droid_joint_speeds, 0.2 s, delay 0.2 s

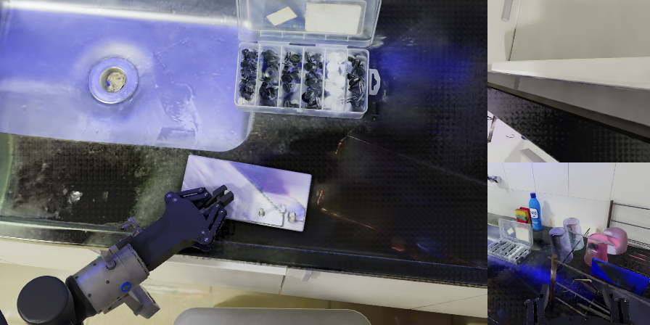R joints -50 29 92 -123 53 44 65, 258 -439 240, 90 33 -27, 34 -94 -1, 70. L joints -79 81 126 -133 113 21 -8, 335 69 55, 63 -75 -19, 73 66 -20, 7. Camera 157 9 861, 27 4 -96, 2 -100 -4

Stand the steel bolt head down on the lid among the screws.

[0.00, 0.00, 0.00, 0.00, 0.00, 0.00, 0.00, 0.00, 0.18, -0.17, 0.04, 0.05, 0.47, 0.10, -0.53, 0.95]
